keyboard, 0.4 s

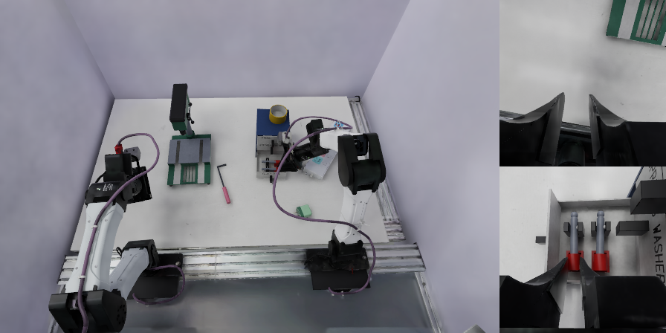R 124 911 534, -86 51 -5, 1 11 99, 16. L -339 803 371, -12 83 55, 98 1 21, 33. Camera 954, 1 86 51, 100 -1 0

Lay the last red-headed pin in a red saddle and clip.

R> d5 r10 z15
